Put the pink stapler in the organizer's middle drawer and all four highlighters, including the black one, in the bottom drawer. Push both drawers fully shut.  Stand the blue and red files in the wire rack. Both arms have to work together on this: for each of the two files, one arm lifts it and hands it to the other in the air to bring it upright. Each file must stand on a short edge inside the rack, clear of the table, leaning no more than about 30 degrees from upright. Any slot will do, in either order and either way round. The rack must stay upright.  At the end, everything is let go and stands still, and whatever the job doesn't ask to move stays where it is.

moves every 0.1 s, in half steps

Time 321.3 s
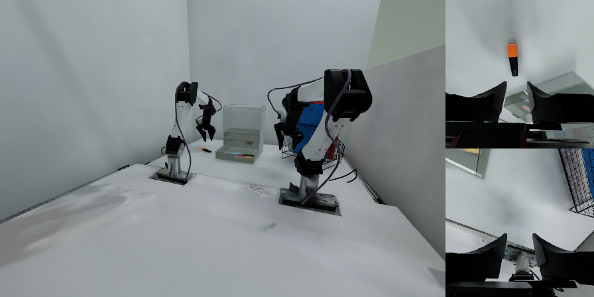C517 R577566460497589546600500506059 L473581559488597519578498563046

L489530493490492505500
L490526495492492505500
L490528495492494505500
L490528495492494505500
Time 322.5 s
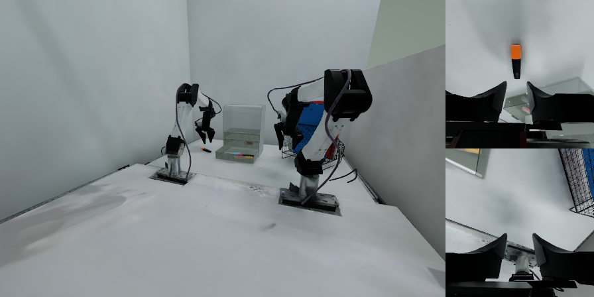C517 R577566460497589546600500506059 L472585558485598514575502566046

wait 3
L496512502
L492526505
L489546509
L485560511500498500500
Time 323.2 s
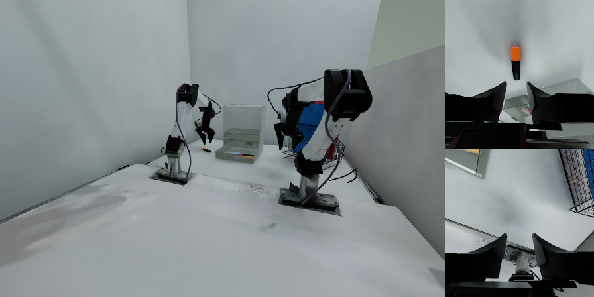C517 R577566460497589546600500506059 L471587559485598515575501567046

L483566509
L487562509
L489550507
L493542507
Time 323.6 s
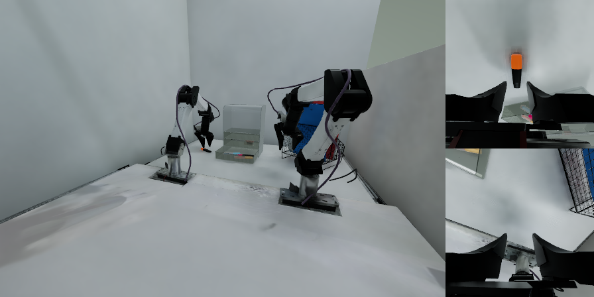C517 R577566460497589546600500506059 L470593560485598514573502568046

L494538505
L494540503
L492540501
L492542499
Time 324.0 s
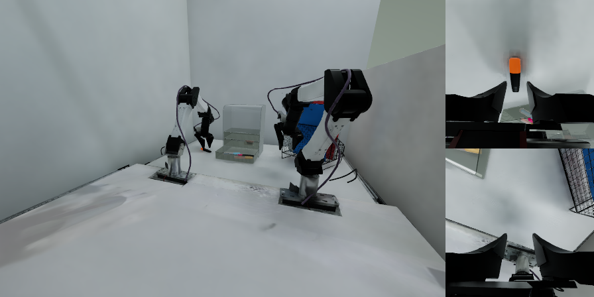C517 R577566460497589546600500506059 L470596561485598515573501568046

L492538499
L492532497
L494526496
L494522496
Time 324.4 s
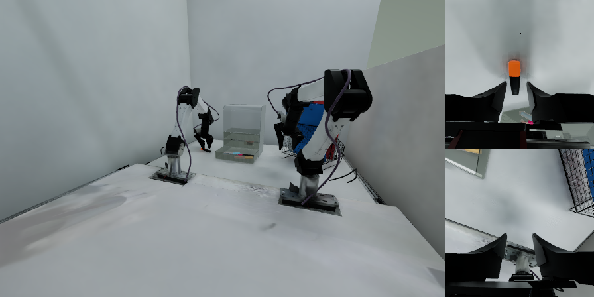C517 R577566460497589546600500506059 L469598561485598515573501568046

L494520496
L494520496
L495520494
L497514494
